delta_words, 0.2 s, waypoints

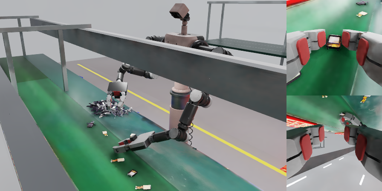R -205 687 1637, -5 37 -93, 100 -2 -6, 56. L -161 835 1355, -78 46 42, 49 2 87, 36. Base. Camera 855, 0 34 94, 100 0 0

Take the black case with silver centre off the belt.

R right 1 up 2 near 2 tipaway 0 close 1 L left 1 up 6 away 1 tipaway 0 close 1 B500500500
